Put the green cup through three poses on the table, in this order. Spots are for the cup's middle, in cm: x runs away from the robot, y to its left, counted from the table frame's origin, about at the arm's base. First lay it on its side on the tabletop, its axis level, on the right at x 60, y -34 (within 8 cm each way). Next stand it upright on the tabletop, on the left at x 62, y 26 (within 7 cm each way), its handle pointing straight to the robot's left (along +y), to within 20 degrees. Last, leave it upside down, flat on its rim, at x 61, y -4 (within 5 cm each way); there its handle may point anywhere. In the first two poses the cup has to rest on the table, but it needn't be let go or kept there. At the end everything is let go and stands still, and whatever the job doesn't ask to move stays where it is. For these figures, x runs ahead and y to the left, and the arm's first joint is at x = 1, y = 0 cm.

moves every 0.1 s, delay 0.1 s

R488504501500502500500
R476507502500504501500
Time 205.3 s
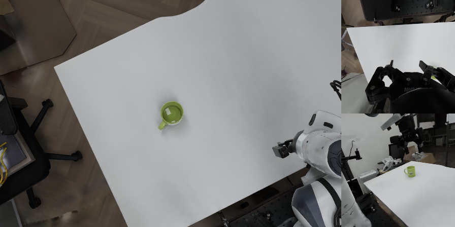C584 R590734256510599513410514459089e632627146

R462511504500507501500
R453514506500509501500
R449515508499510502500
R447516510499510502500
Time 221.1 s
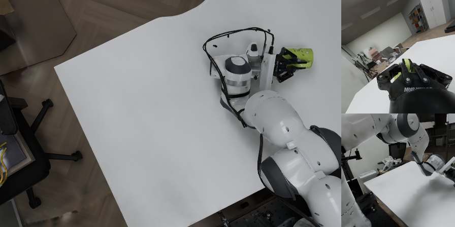C584 R624785326600505505501556417018e584700240

R503502502497502500490
R503502501
R502502499
R501502498
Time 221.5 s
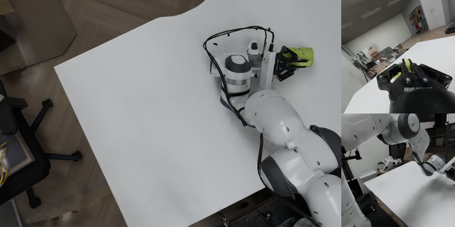C584 R625785327600505504501554416018e584702240

R501503497
R500505497
R500507497
R500508497
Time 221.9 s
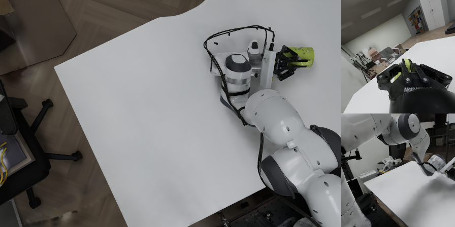C584 R625785327600505503500554416018e585703240

R500509497
R500509497
R500509497
R500509498
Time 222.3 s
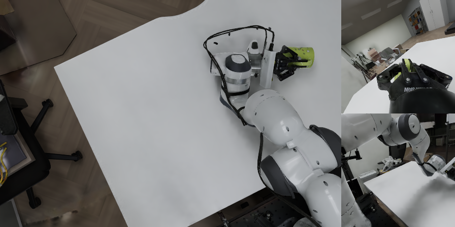C584 R625785327600504503500554416018e585703241

R500509498
R500509498
R500509498
R500509498
R500509498
R495500494501502503490
R490490491503503504490
R479485483507507506490
R468479475511511508490
R459476469514514510490
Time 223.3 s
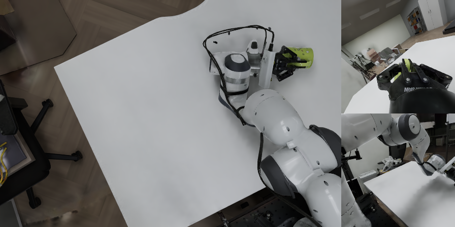C584 R623785326600506500497556417018e584703240

R454474467516515509490
R459474471515513507490
R459475471515513506490
R458478469516513506490
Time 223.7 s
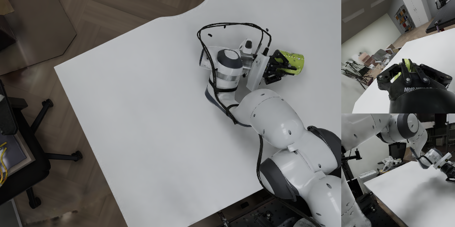C584 R612783318598517488480563425018e583700239

R462479471515513505490
R460481470515513505490
R457483470516514505490
R460484472515513505490
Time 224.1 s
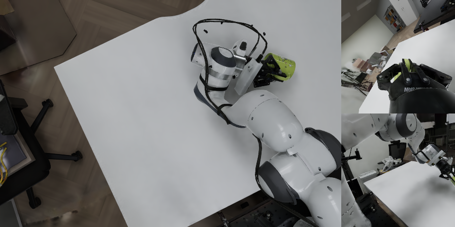C584 R602782312594527479466570437018e581698238

R458485472515513505490
R456485471515514505490
R460485472514513504490
R458485471515514504490
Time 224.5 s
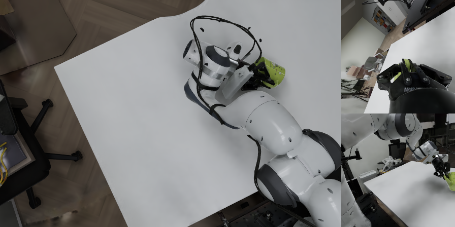C584 R590782305589537472454574451018e579696237

R456485470515514505490
R459485472514513504490
R457485472514514504490
R456486472515514505490
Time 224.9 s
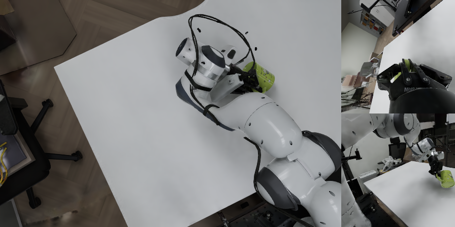C584 R581783300583546467444575464018e578694236

R459487474514513505490
R458488474515513505490
R457489472516514505490
R461489472514513504490
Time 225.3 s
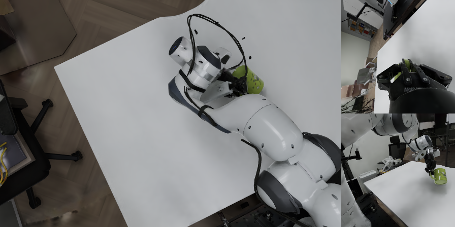C584 R567784294573557463434573483018e577691234

R460489470514513505490
R459489469515514505490
R463489470514513504490
R462488469514514504490
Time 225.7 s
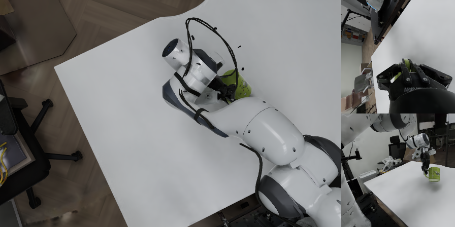C584 R555785289564567462428569500018e576686232

R461489468514515505490
R465489469513514504490
R464489468513514505490
R462489468514515505490
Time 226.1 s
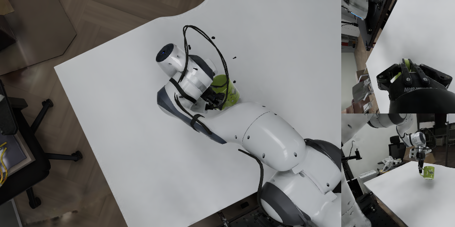C584 R542786285554576464424563517018e575680230

R466489469513514504490
R466489468513515504490
R464490468514516505490
R468490470512514505490
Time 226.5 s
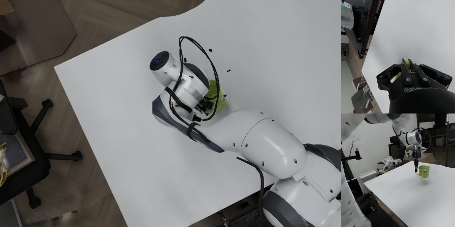C584 R530787280544583467423554533018e575675227

R467490469512515505490
R465491468513516506490
R470491470512515505490
R469491469513515505490
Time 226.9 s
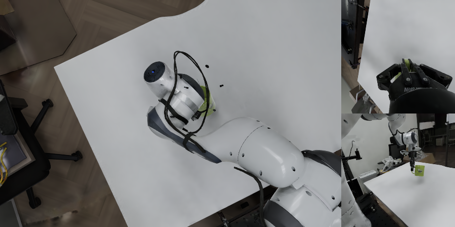C584 R518789276534590473424543549018e573671223

R467491469513516506490
R471490472512515505490
R470490471512516506490
R468491472513517506490
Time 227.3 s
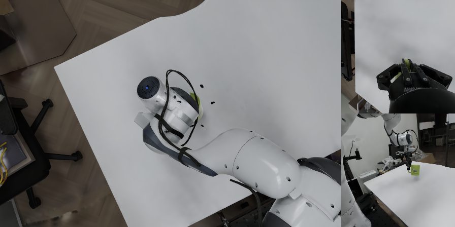C584 R505790272525595481428531562018e571668219

R474491474511515506490
R472493474512515506490
R471494475513516506490
R480493479510514505490
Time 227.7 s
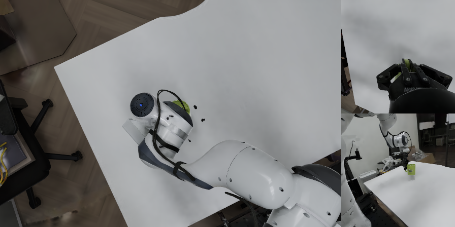C584 R495791268516598489433519572018e569666215

R483496480510513504490
R485499483509513504490
R492498486508510503490
R494502487507509502490
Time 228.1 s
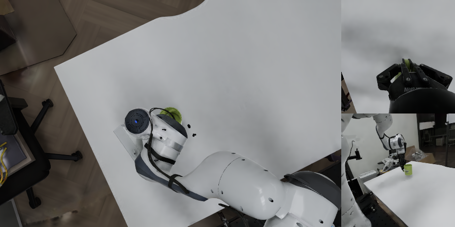C584 R485794263509600497441507581018e566666211

R495504489506508502490
R497505492505507501490
R500506493504505500490
R503506495504504500490
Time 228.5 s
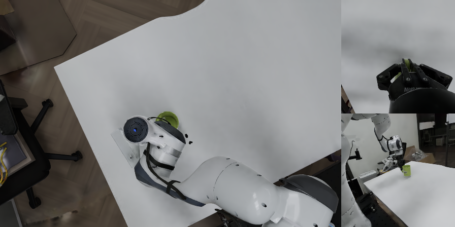C584 R482796261506600500445503584018e564667209

R504505496503504500490
R504504496503503500490
R504503496503503499490
R503501496503503499490
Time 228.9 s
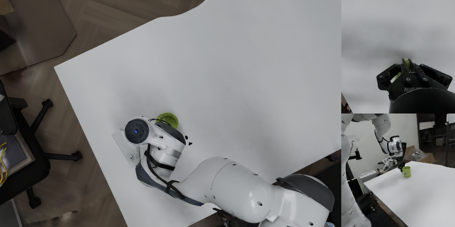C584 R482800261506600501446502584018e563668209

R503502496503503499490
R503504496503503499490
R504504496502503499490
R504504496502503499490
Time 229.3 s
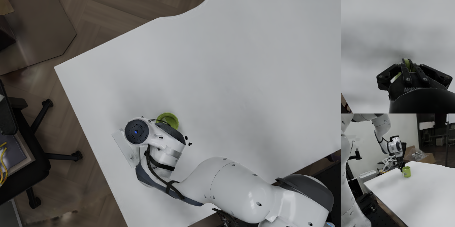C584 R482800261506600501446502584018e563669209

R504504496502503499490
R504504496502503499490
R504504496502503499490
R504504496502503499490
R504504496
R504503496
R504503496
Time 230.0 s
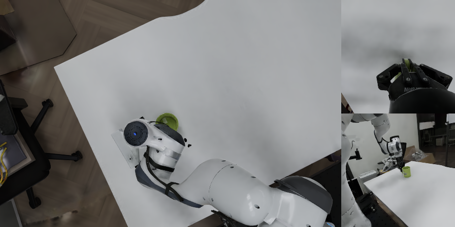C584 R481800261506600503448501585018e562669208

R505503496
R505503496
R505503496
R507491497498500502490
R509479498497500505490
R515467501494500510490
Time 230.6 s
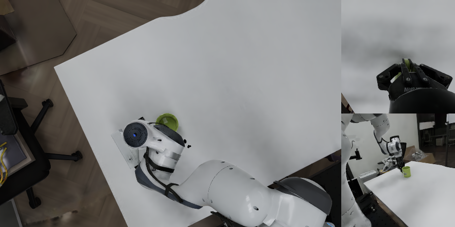C584 R481800261506600504448500586018e563668208

R520456504491500515490
R527447507487499520490
R531440508485498523490
R535442507485498525490
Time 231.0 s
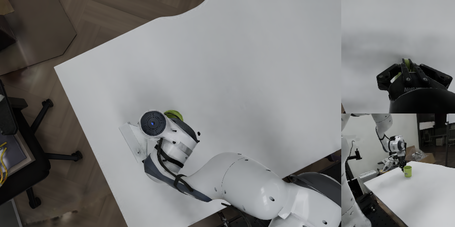C584 R485795264493600496451500587018e570662212

R536446506486497526490
R535453505487497526490
R534458504488497526490
R533462506488498526490
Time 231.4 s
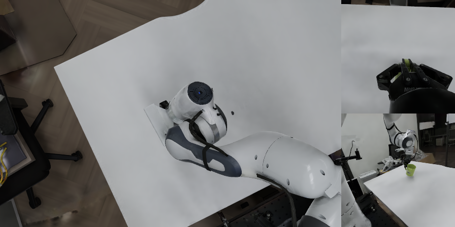C584 R495785270469593480451502587018e587654221

R532464507488498527490
R533465508488497527490
R532466509488497527490
R529468511488498528490
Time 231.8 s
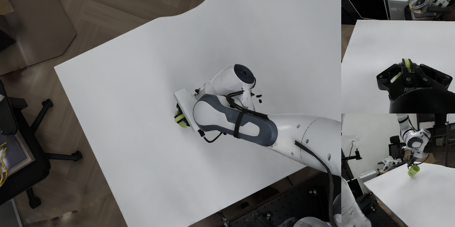C584 R507780274448580469452502588018e603653228

R527471512487498529490
R526474514487498530490
R525475517487499531490
R523476522487500532490
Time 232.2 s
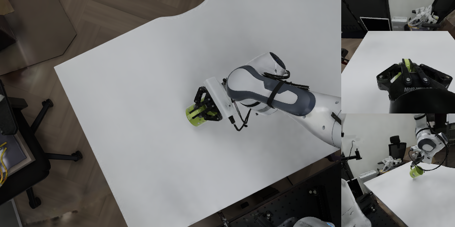C584 R520777278432561459451504587018e617657234

R523476525487500532490
R522477526488500532490
R522478527488501531490
R520483526490501529490
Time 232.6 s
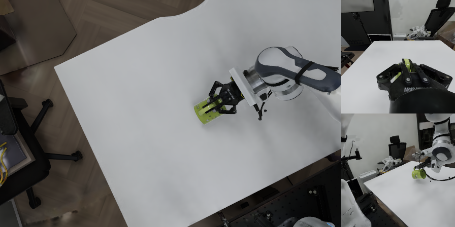C584 R529777282421540453451504587018e628666241

R518487525491501526490
R513492521494501522490
R508494518496500518490
R504490514498499514490
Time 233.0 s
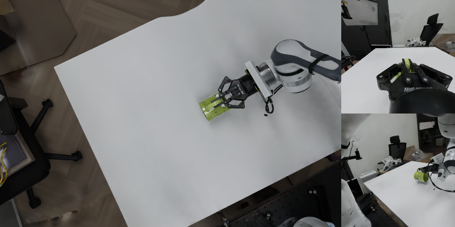C584 R537780287414517452452505588018e637682246

R501489511500499511490
R500487509501498508490
R500489507502498506490
R500492506503498505490
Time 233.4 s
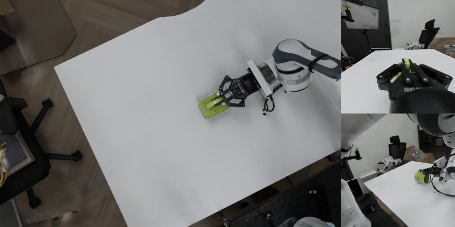C584 R538783289413509452452504588018e638690248

R500495505503498505490
R500496505503499504490
R500498504504499504490
R500500504504499503490
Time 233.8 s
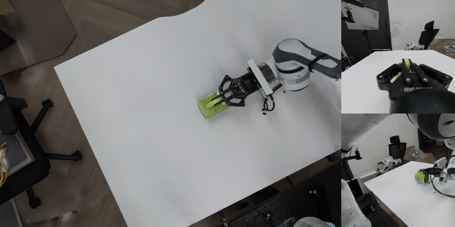C584 R538783289413507452452504588018e638691248

R500500504504499503490
R500500504504499503490
R500500504504499502490
R500500504504499502490
R500500504504499502490
R500500504504499502490
R500500504504499502490
R500500504504499502490
R500500502504499502521
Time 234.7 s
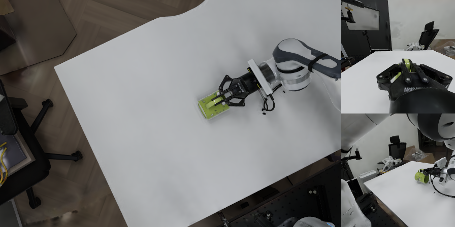C584 R538783289413507452452504588018e638692248

R500500500504499502521
R500500500506499498521
R500499501509499494512
R501495501512498487500
